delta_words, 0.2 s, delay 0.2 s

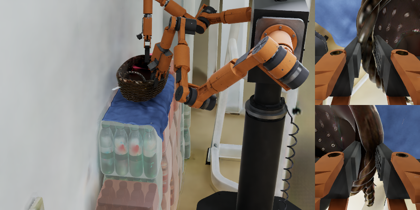R -48 894 2157, -1 92 -39, 0 39 92, 17. L -16 897 1907, -22 92 33, -56 -40 73, 15. Camera 1264, 0 47 88, 100 0 0

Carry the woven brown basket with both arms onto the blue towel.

R left 12 down 28 away 34 ccw 3 close 17 L left 3 down 24 away 33 ccw 3 tipleft 1 close 15
